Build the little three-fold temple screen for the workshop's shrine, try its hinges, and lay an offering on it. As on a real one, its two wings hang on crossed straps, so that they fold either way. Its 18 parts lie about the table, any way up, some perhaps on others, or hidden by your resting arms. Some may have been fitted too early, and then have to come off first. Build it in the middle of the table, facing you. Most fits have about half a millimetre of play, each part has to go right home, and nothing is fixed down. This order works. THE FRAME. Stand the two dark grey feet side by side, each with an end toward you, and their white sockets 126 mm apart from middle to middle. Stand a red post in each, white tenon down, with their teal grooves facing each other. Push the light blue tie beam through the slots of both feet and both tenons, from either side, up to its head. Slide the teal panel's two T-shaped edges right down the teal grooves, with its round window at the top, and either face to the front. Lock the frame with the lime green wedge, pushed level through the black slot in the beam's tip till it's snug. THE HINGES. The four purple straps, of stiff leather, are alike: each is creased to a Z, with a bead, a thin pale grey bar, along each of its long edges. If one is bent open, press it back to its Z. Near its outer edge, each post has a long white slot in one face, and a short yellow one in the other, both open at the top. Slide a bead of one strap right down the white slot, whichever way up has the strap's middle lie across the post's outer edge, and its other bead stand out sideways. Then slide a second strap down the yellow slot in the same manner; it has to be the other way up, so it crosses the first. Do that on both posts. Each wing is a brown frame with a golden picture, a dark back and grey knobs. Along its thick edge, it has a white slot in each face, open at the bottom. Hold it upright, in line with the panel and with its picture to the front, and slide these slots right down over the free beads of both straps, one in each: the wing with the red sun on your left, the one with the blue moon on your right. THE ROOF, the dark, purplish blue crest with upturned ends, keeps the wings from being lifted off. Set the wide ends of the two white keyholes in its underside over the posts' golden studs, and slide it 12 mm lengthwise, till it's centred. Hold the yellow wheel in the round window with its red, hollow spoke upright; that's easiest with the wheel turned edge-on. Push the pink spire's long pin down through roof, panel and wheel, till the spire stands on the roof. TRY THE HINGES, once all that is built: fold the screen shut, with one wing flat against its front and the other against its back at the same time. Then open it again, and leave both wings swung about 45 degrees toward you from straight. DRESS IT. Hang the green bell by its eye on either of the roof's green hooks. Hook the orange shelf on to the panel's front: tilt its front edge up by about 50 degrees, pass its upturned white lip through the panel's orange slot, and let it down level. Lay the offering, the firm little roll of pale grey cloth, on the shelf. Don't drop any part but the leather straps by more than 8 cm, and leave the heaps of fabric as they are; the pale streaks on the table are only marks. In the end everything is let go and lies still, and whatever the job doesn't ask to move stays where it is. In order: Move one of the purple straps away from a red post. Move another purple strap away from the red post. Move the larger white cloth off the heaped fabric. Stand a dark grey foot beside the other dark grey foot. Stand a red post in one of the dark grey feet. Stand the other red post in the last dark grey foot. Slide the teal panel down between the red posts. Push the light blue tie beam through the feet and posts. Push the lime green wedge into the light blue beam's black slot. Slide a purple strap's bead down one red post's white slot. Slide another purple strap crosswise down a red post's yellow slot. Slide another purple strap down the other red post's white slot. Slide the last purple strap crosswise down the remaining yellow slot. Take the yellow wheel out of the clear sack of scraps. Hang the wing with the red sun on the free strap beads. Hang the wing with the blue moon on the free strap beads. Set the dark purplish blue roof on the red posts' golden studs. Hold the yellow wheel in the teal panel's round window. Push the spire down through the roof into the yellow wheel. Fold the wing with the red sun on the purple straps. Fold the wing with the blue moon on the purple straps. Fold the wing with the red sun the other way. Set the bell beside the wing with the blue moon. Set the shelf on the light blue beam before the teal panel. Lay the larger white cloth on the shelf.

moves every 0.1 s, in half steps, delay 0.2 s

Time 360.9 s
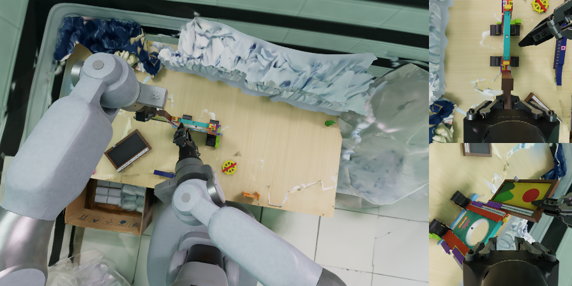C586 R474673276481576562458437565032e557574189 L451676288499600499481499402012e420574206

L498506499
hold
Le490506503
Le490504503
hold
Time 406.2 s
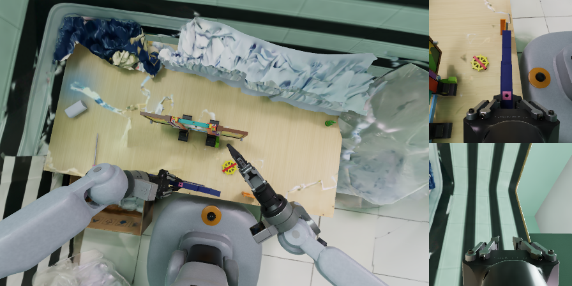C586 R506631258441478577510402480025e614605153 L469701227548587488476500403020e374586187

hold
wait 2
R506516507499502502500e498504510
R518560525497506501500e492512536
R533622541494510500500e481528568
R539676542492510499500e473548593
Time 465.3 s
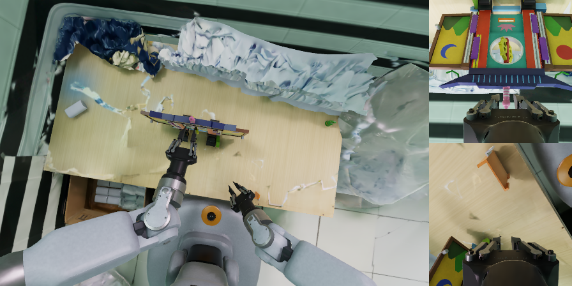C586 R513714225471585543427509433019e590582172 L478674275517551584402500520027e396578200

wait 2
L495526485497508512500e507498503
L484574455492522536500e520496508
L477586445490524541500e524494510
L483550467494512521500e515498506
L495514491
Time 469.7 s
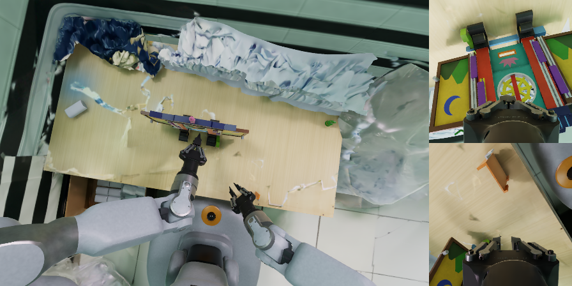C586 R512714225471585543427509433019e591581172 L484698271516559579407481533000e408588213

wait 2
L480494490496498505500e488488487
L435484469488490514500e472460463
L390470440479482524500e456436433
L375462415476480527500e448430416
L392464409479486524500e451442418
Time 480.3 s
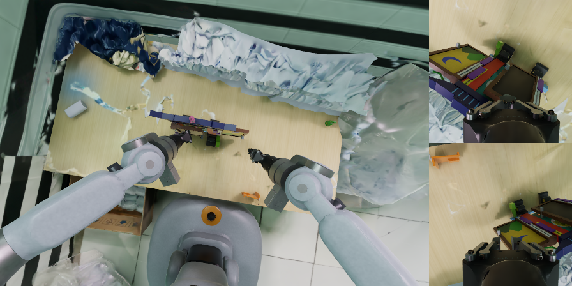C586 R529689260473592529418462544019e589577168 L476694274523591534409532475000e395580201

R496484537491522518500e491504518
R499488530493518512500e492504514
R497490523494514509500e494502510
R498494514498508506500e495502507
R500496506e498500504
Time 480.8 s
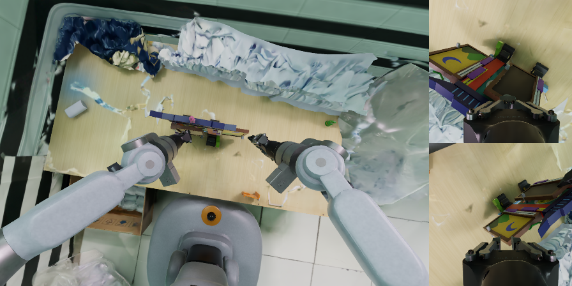C586 R528685268466590527435456562019e586577172 L476694274523591534409532475000e395580201

hold
hold
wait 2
R500500500500500500481
R500500500500500500481
R500500500500500500490
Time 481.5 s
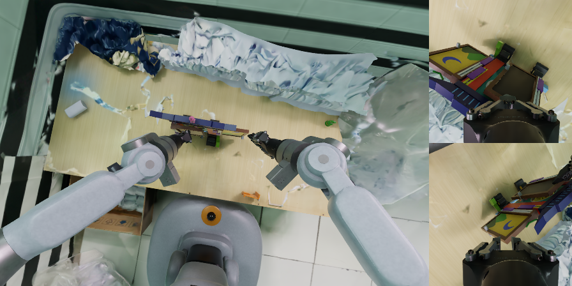C586 R528685269465590528436456563011e586578173 L476694274523591534409532475000e395580201

hold
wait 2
R490526509
R481550516
R481552510
R486538507
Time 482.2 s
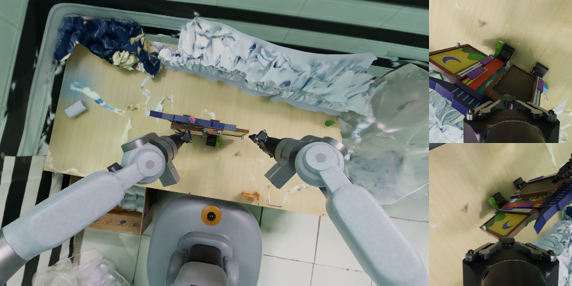C586 R526689271465589528436455562000e585579175 L476694274523591534409532475000e395580201

R498518536
R508508559
R509500551
R496502548
R483502553
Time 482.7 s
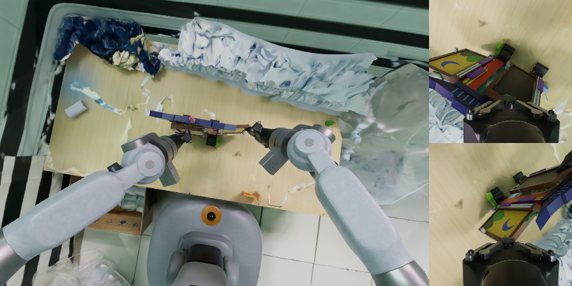C586 R526694279465590528436456563000e580584184 L476694274523591534409532475000e395580201

R473502556
R468502552
R461502542
R459502537
R458502528e481528527
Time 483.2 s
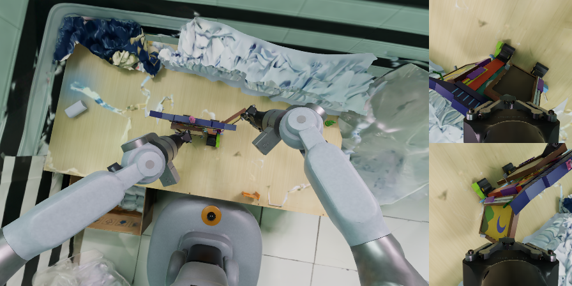C586 R519694292466590528436456563000e573589192 L476694274523591534409532475000e395580201

R456502523e486530524
R454500522
R456500523
R457502521
R456502517
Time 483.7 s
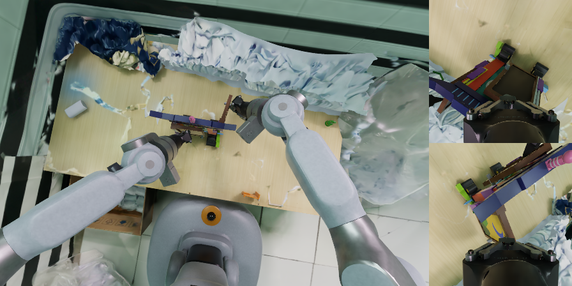C586 R509694298465590528436456562000e567594198 L476694274523591534409532475000e395580201

R453502509e487526516
R453500505e494528515
R446500495
R448500490
R451502482
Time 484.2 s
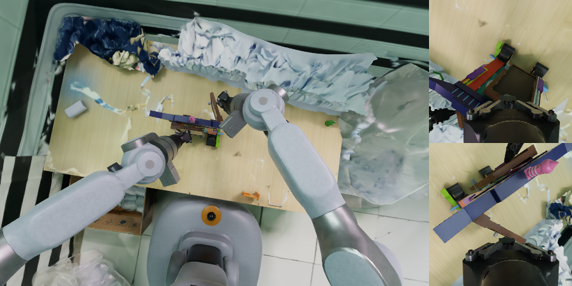C586 R498693301466590528436456563000e562598202 L476694274523591534409532475000e395580201

R454500479e498510506
R466500482489498506500e507530509
R475502481479498515500
R488502493480500518500
R490500494480500518500
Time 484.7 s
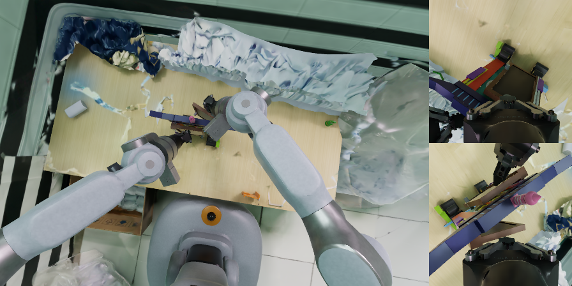C586 R488694296461590520437458565000e560602204 L476694274523591534409532475000e395580201

R488502493479500515500
R488502493479498515500e491560518
R485502490486490518500e500562515
R483500489490486524500
R487502484491484522500
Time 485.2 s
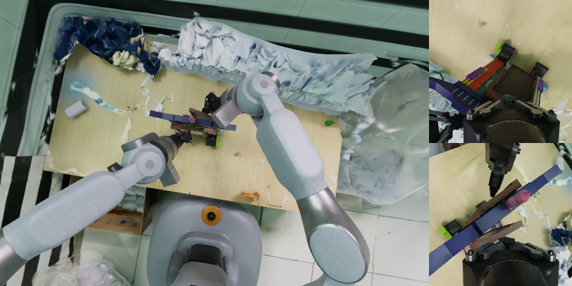C586 R485694293448586503440461570000e559613208 L476694274523591534409532475000e395580201

R491504485494484521500
R491504490497490514500
R498504499
R524470505
R549438511
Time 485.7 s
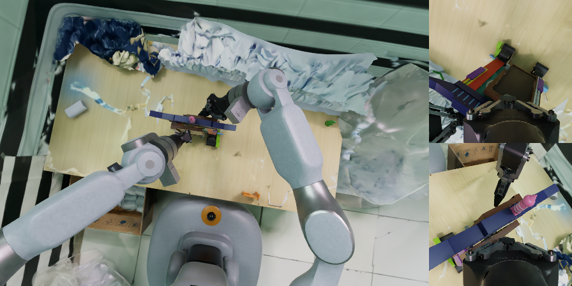C586 R483694290437577493439456566000e559621210 L476694274523591534409532475000e395580201

R541450517
R514480512e503504499
Re499512502
hold
hold
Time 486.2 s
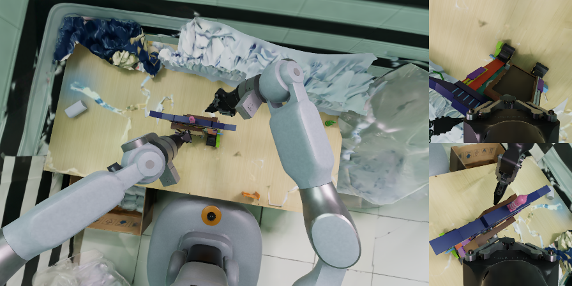C586 R488686292437577493438456565000e560620209 L476694274523591534409532475000e395580201

R504502500
hold
hold
hold
hold
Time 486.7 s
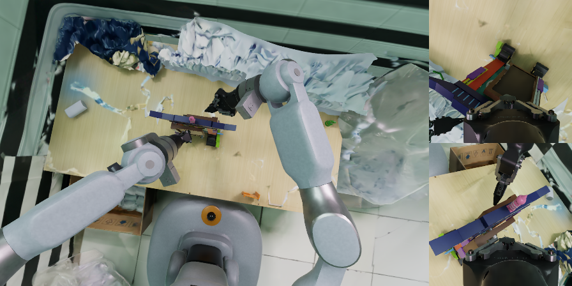C586 R489686292437577493439456565000e560621209 L476694274523591534409532475000e394579200

L492462484
L481426466
L489442478
L499482493
L498502495
L497502497
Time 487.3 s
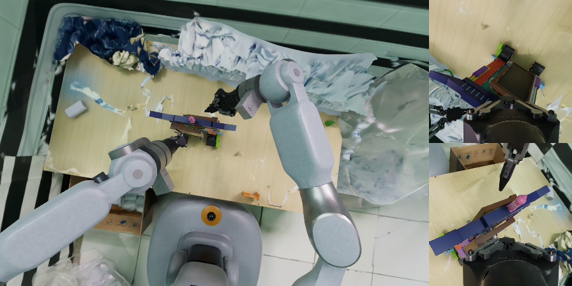C586 R489686292437577493439456565000e560621209 L474684270523591535409533475000e391577195

hold
hold
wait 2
R529492499504500491500e516486492
R593474495514498476500e561458471
R637444493525496469500e597438449
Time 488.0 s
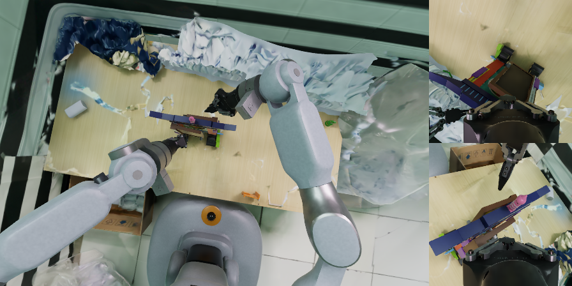C586 R491687291439579493437457565000e564619207 L474684269523591535409533475000e390577195

R613440494524498477500e583446450
R540464492512498492500e538472475
R499490493
R494498498
hold
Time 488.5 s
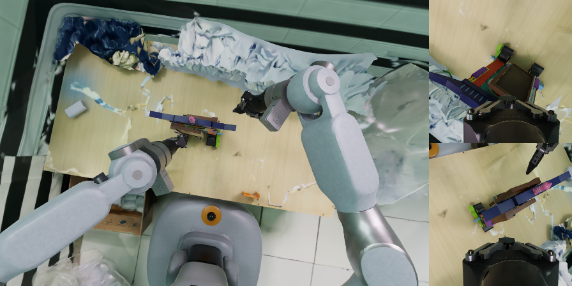C586 R512679290453588504429460558000e576611200 L474684269523591535409533475000e391576194

hold
L510464506498496504500e520480493
L531396508498494506500e551446475
L547368513501498503500e557438467
L528418516e530466480
L506478511
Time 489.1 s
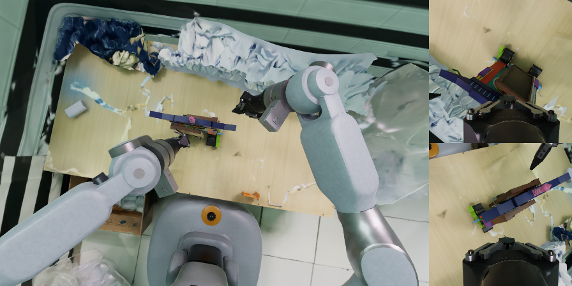C586 R512678290453588504429460558000e576611200 L479669269520593532409529472000e396571192

hold
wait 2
L498502504498496499500e505500504
L490504515493484497500e506504511
L479510530485468494500e508512523
L473514541477454488500e511520532
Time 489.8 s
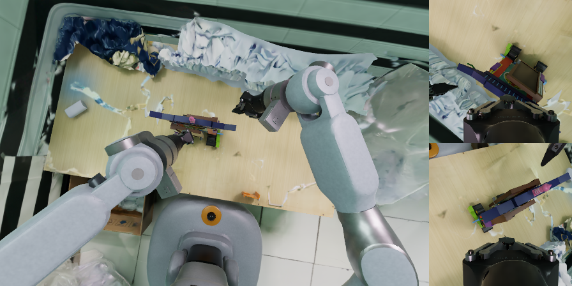C586 R512678290453588504429460558000e576611200 L479667271519593531411530466000e399569192

L470518542470446483500e511526537
L470518542466442484500e511530541
L475518535462440482500e514534545
L489514528459442479500e513536542
L495508524460448477500e512538539
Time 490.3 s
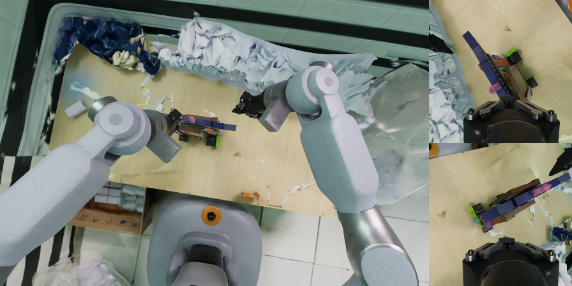C586 R512678290453588504429460558000e576611200 L474671278522597512443522421000e402575200

L504500523463454479500e511536537
L507494520469462481500e511532531
L511492515476474484500e508524523
L504496512487484490500e505516513
L501500507495494496500e502506505
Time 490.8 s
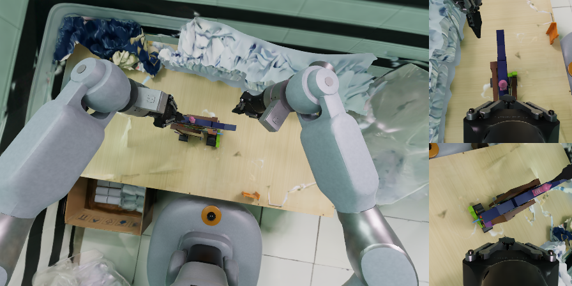C586 R512678290453588504429460558000e576611200 L475670282540591491479500402000e405582208

hold
hold
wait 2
L499500502500500500528
L499500502500500500528
L500500500500500500521
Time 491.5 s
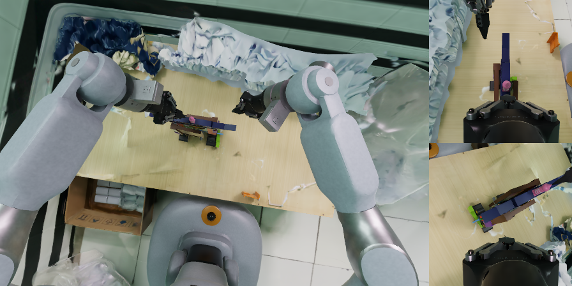C586 R512678290453588504429460558000e576611200 L476670283542590490482498402006e405584209

L500500500500500500506
hold
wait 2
L505520498
L510536496
L509542493
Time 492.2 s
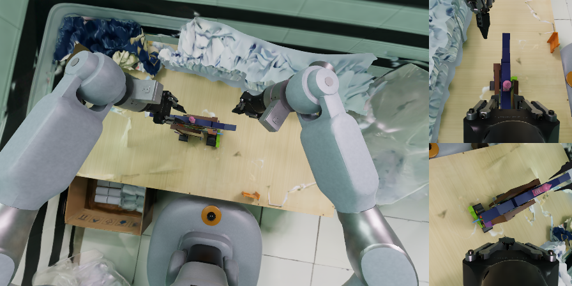C586 R512678290453588504429460558000e576611200 L476671283542590491482499402028e405584210

L506524496
L505518498
L505518498
L506520496
L505516498
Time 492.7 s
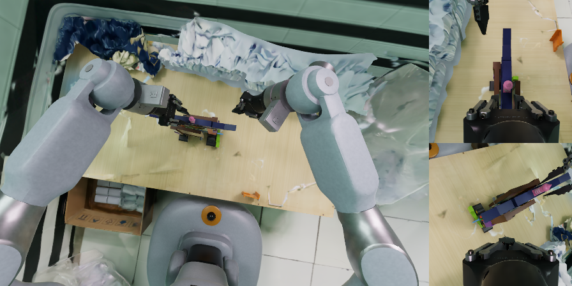C586 R512678290453588504429460558000e576611200 L478678282542590491482498402028e406586211

L504514500
L503512499
L503510497
L503510499
L503510499
